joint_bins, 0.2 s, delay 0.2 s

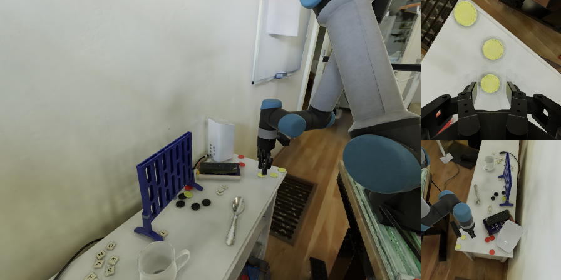R joints -231 -55 132 -167 -90 104, 375 -249 39, 0 1 -100, -42 91 1, 43. Camera 323 548 525, 32 -85 -42, -93 -36 1

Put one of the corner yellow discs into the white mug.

128 129 128 127 128 128 129
